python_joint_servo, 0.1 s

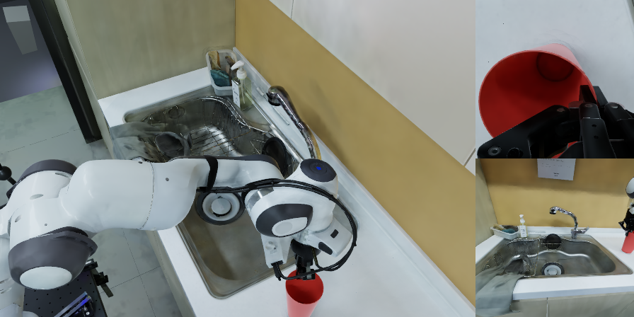R joints -14 22 -1 -94 -8 116 13, 629 -196 137, -6 -12 -99, 42 90 -13, 4. Camera 273 -499 1059, 33 57 -75, 87 -49 1
arm.servo_j([-0.247, 0.389, -0.014, -1.648, -0.131, 2.023, 0.233])
arm.gripper.move(0.004)

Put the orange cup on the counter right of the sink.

arm.servo_j([-0.261, 0.362, -0.007, -1.687, -0.096, 2.040, 0.195])
arm.gripper.move(0.000)
